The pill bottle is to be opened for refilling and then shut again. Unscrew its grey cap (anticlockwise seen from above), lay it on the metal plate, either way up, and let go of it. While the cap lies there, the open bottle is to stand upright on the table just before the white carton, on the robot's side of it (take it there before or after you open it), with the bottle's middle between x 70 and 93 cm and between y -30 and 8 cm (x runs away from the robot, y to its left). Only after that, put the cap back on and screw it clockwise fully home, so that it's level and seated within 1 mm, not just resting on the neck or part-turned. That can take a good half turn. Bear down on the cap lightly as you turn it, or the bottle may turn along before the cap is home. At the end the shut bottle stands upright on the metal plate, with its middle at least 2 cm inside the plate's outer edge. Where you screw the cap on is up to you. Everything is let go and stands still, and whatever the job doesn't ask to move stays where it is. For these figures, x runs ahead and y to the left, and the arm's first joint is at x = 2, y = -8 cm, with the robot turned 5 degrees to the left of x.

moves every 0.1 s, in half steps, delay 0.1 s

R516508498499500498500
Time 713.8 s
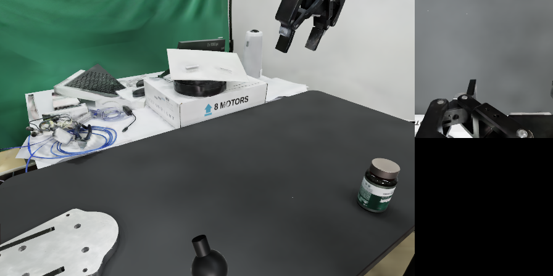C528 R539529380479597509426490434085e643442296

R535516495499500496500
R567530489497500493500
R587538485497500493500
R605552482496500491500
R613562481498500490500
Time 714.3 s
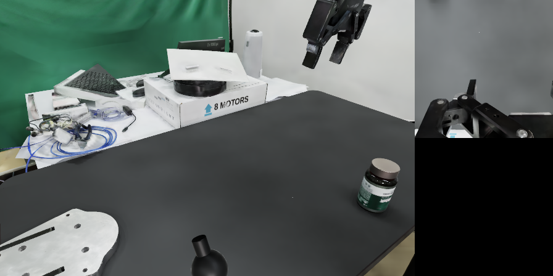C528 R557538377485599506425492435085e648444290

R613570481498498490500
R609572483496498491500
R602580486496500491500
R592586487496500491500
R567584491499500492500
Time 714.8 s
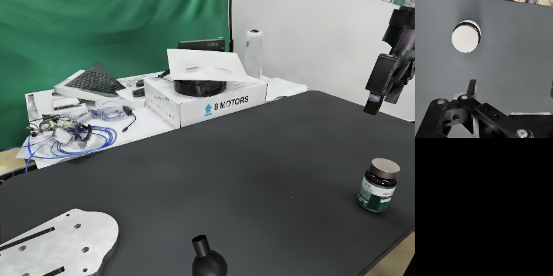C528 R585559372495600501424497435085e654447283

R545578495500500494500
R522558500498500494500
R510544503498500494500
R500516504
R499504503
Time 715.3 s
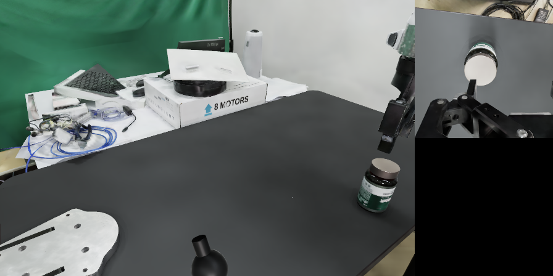C528 R591573371500600500424500435085e650445287

hold
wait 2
R511506513
R523514525
R531542541
R534564547
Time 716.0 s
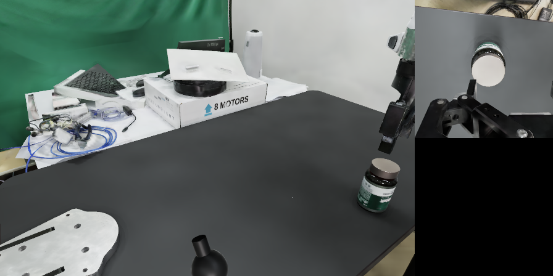C528 R595576376500600500424500435085e646443293

R520574529
R504568511
R496548500
R498538501
R498516501
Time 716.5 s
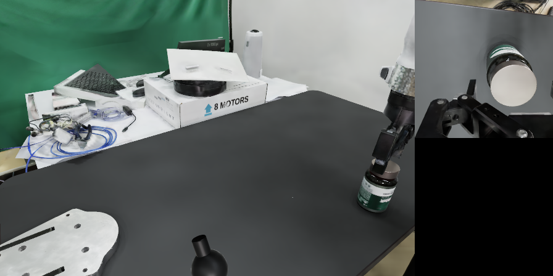C528 R598591379500600500424500435085e637441309

R498504501
hold
hold
hold
hold
R497500499500500500460
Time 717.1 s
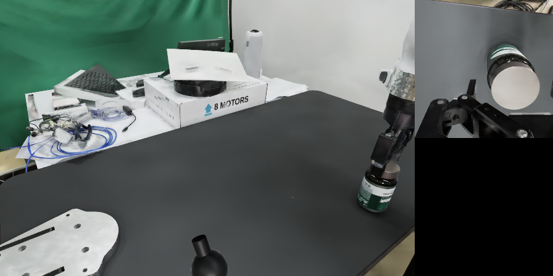C528 R598592379500600500424500435085e635441311

R499502498500500500460
R500500500500500500460
R500500500500500500460
R500500500500500500460
R500500500500500500460
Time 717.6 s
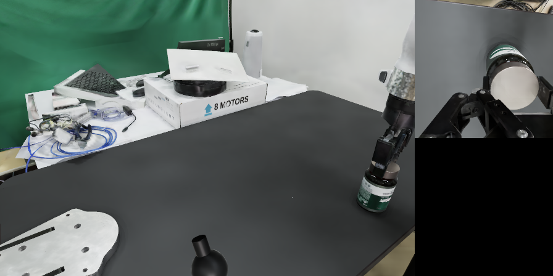C528 R598592379500600500424500435055e635441311

R500500500500500500460
R500500500500500500460
R498484501
R498468501
R473450524
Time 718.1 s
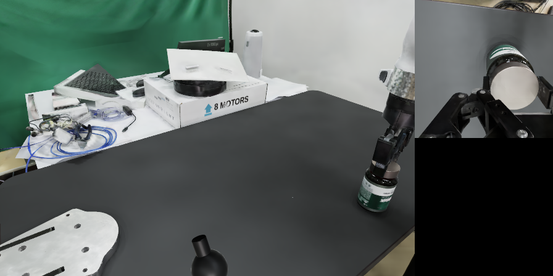C528 R598589379500600500424500435055e635441311

R452448541
R419468568
R408488577
R401502586
R402500584
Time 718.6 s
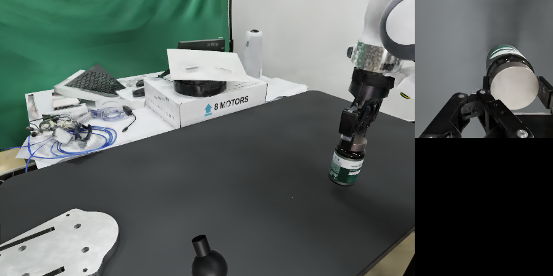C528 R578583396500600500424500434055e628443318

R402496584
R402496584
R402498584
R404498583
R402498584
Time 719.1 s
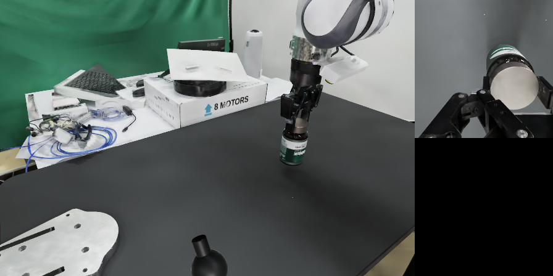C528 R553582417500600500424500435055e612451338

R402498584
R404498583
R407496582
R417500573
R428504567
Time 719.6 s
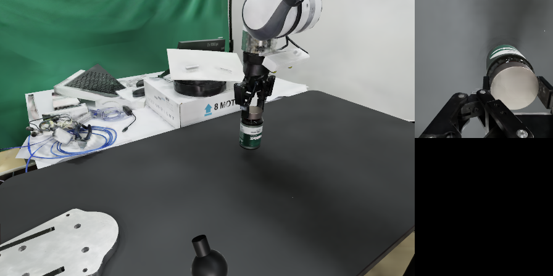C528 R528583438500600500424500435055e598466353

R441516553
R451522545
R472532526
R487534516
R498524505
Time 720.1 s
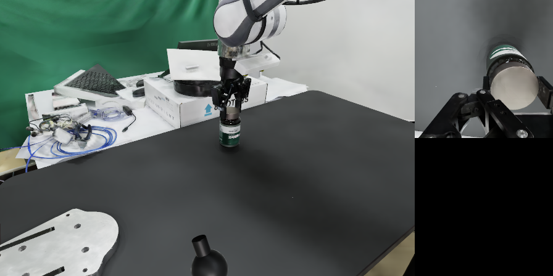C528 R518591446500600499424500434055e591480361

R498514505
R501506502
R501506502
R501506502
R501506502
R501506502
R501506502
R501506502
R501506502
R501506502500492500490
R501506502500484500490
R501504504500452500490
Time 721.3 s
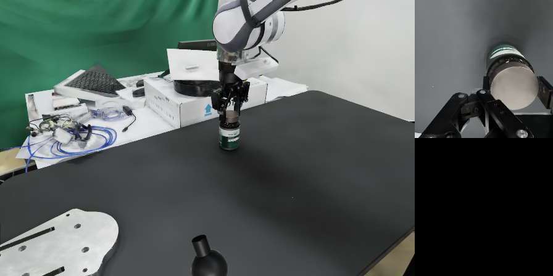C528 R518592447500600500428500430055e591482362

R503504501500422500490
R503504501498414501490
R503504501498416501490
R503504501500416500490
R503504501500414500490
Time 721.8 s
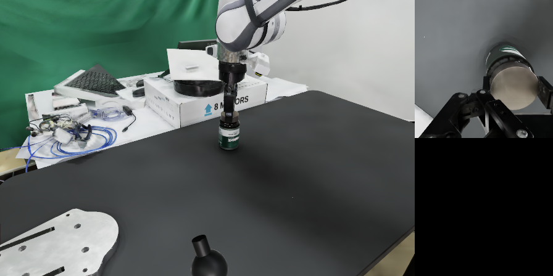C528 R517592447500600500500500400055e594482365

R503500501500414500490
R503500501497416499490
R503502501497416499490
R503504501498416501490
R503506501500416500490
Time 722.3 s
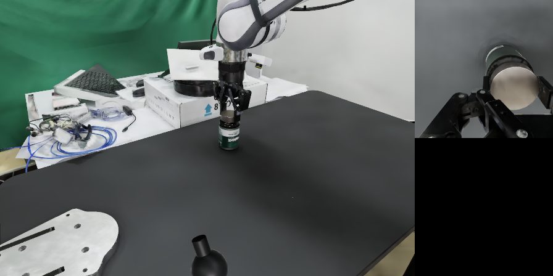C528 R517592447500600500574500433055e597483368

R502506499500414500490
R501506497500452500490
R504506499498492501490
R504504499
R504506499
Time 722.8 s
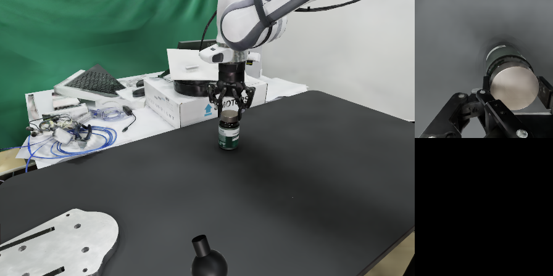C528 R517592447500600500593500464055e599484369

R500500500
hold
hold
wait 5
R500486500
R500470500
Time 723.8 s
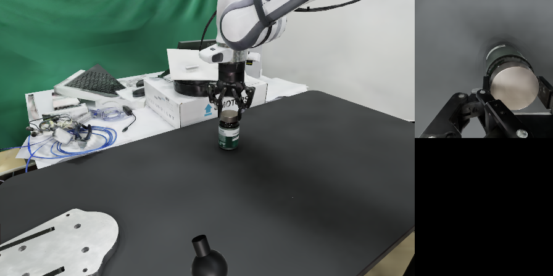C528 R517591447500600500593500464055e599483369

R494444490
R486430480
R458454443
R436484414
R420510394
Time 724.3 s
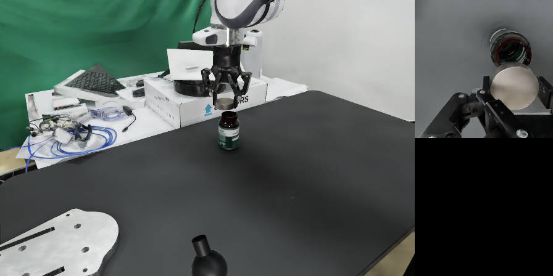C528 R509580436500600499593500464055e597479364

R422512400
R426514405503502501490
R425516403
R422514400502504499490
R421514402
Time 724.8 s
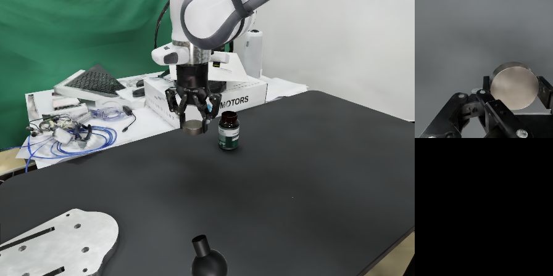C528 R488585408500600500593500462055e587479356

R420516405502504499490
R421516404500506500490
R421514404
R420514405502504499490
R420516405502506499490
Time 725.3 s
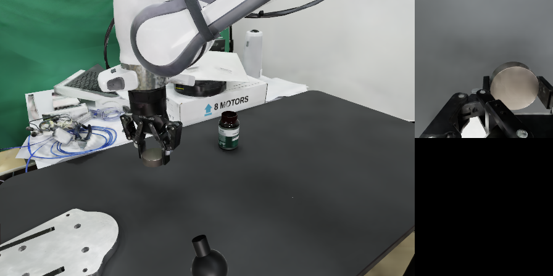C528 R466590381500600499591500459055e575486348

R419518403
R424524412502504499490
R427530417
R440544435503504501490
R454552454
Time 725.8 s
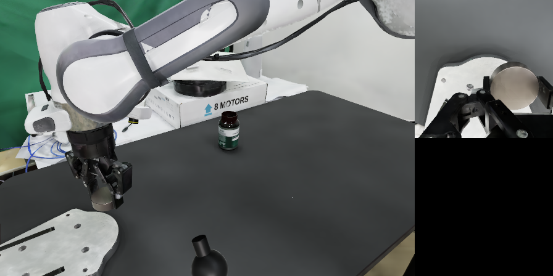C528 R447599356500600500590500456055e563501338

R479554485
R491550499500502500490
R497532503
R494520502
R496504500
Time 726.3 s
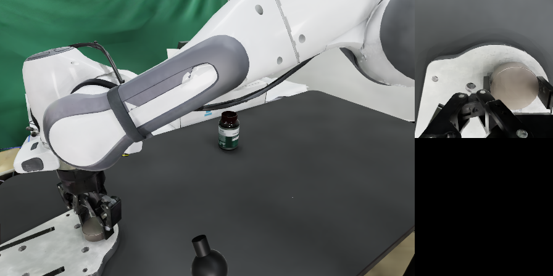C528 R445611354501600500589500454055e559513334

R496498501
R498496501
R498496501
R498496501
R498496501
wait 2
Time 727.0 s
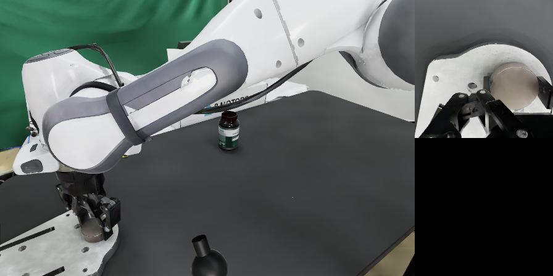C528 R444611354500600500589500454055e559513334

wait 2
R500502500
R500504500
R500504500
R499504498
R499504498500500500530
R498502501500500500530
R498502501500500500530
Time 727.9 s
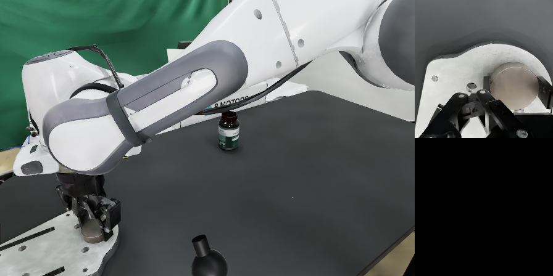C528 R444611354500600501589500454063e559513333

R498502501500500500522
R500490500500500500512
R500478500
R502462499
R504456499
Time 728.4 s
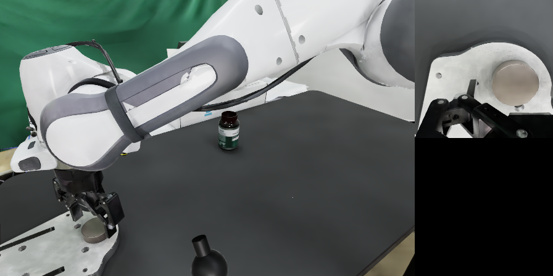C528 R444607354500600501589500455085e559512333

R503464501
R502474499
R502490499
hold
hold
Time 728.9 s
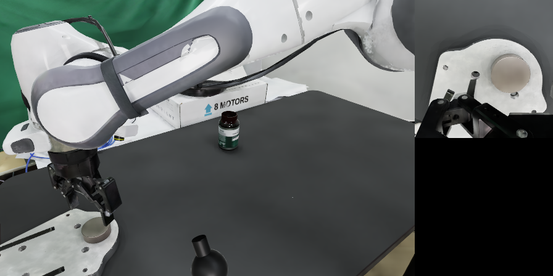C528 R444601354500600501589500455085e559508333

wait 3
R502514499
R501528497
R499544498
R498548501
R498536501
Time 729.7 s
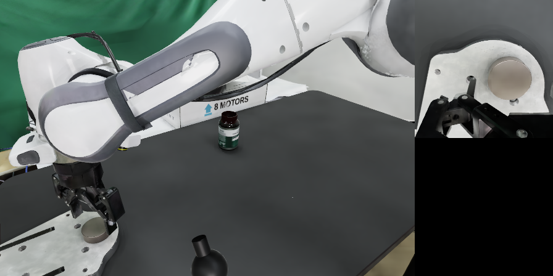C528 R445609353500600500589500454085e559510334

R496526500
R496510501
R497504503
hold
hold
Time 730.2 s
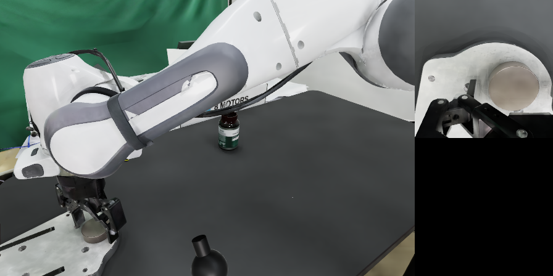C528 R444612353500600500589500454085e559513333

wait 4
R500500500500500500460
R500502500498500501460
R500500500498500501460
R500500500498500501460
R501502497500500500460
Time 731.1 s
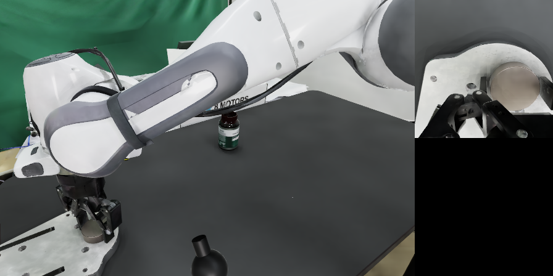C528 R444612353500600500589500454058e559513333

R501504497500500500460
R501504497500500500460
R501504497500500500460
R501488497
R501470497
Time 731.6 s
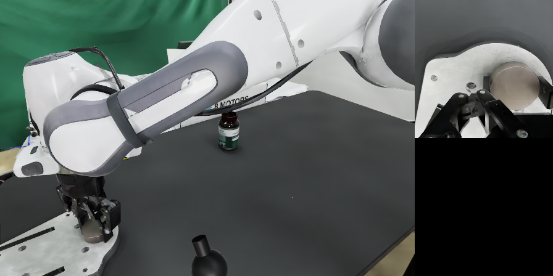C528 R444611353500600500589500455055e559511334

R511438513
R525420526
R551428559
R568446579
R577466592
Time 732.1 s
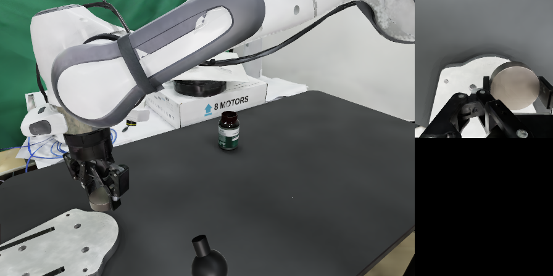C528 R453594365501600501589500454055e566497339

R578472590
R578474588
R576474590
R577474592
R576474590
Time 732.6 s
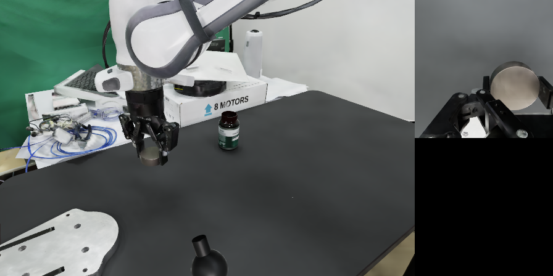C528 R474587391500600501589500454055e579482350

R574474589
R575474591
R575476593
R578478594
R577482592
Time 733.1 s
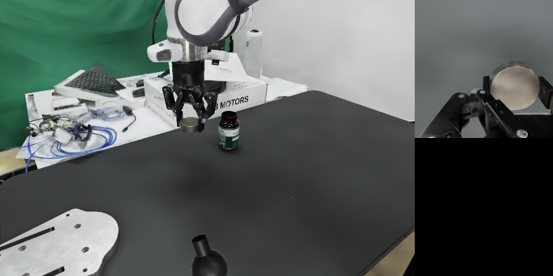C528 R494581418500600500589500454055e590477357

R576484590
R573490592
R570494591
R557508574
R548516561
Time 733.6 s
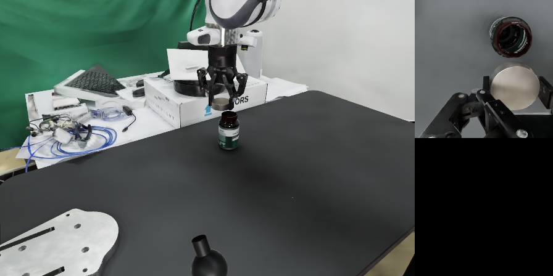C528 R514579442500600500589500454055e597477363

R525522535
R512524519
R501516504
R501504502
R501496502
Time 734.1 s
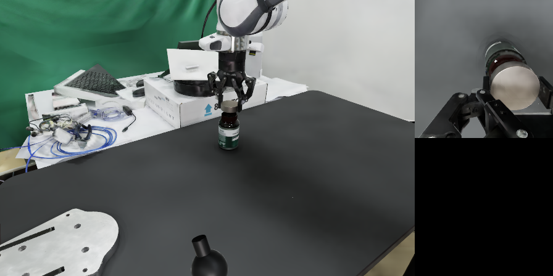C528 R517584447500600500589500454055e598480367

hold
hold
hold
R499508498
R499518498
R497524499
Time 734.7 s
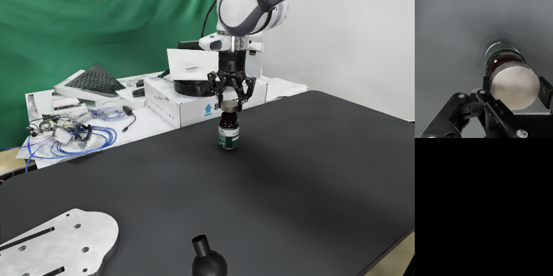C528 R517585447500600500589500455055e598481367

R496526501
R498522501
R499522503
R499520503
R498516501
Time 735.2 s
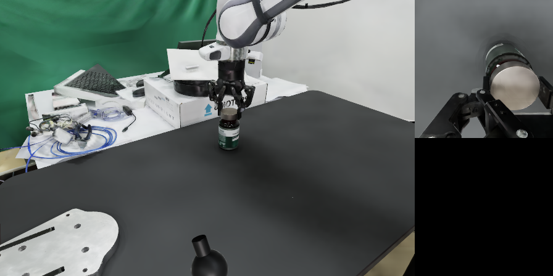C528 R517591447500600500589500455055e597483368

R498506501
hold
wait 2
R500502500500508500490
R500508500500516500490
R500508500500548500490
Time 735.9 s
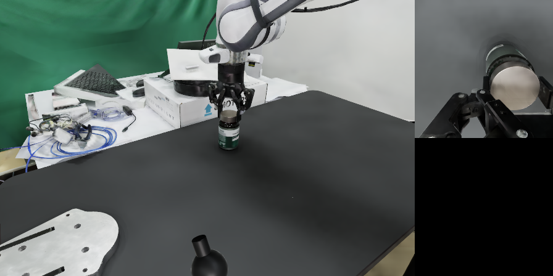C528 R517592447500600500586500449055e597484368

R500508500500576500490
R500504500500582500490
R501504497500584500490
R501504497500584500490
R501506497500582500490
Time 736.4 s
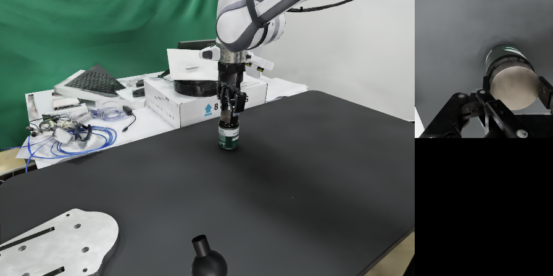C528 R517592447500600500525500403055e594483365

R501508497500582500490
R501510497500582500490
R500510496500582500490
R500510496498582501490
R500510496498582501490
